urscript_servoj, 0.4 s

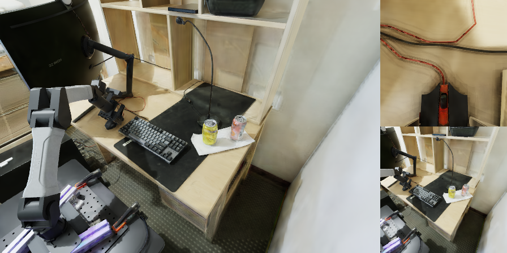R joints 38 142 117 -38 13 25, 444 325 13, 49 9 -87, 18 -98 0, 74. Camera 94 -463 633, 60 45 -66, 59 -80 -1
servoj([0.6713, 2.4825, 2.0485, -0.6718, 0.2351, 0.4377])
rq_move(0)

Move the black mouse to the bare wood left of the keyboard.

servoj([0.6890, 2.3740, 2.0733, -0.8186, 0.2384, 0.4500])
